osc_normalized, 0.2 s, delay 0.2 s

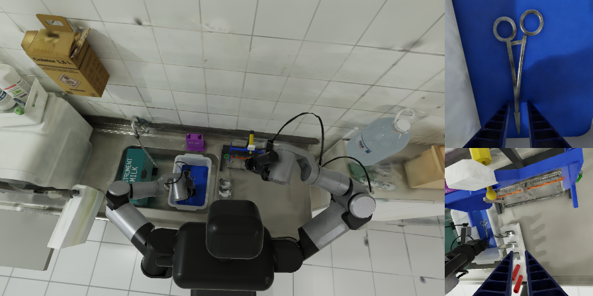R 322 -120 393, 26 21 -94, -27 -92 -28, 18. L 277 209 23, 10 -1 -99, -10 -99 0, 25. Camera 53 12 1326, 37 0 -93, 2 -100 1

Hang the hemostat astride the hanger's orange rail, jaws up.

[0.000, 0.000, 0.000, 0.000, 0.000, 0.000, 0.66, 0.005, 0.001, 0.015, -0.002, -0.006, 0.000, 1.00]
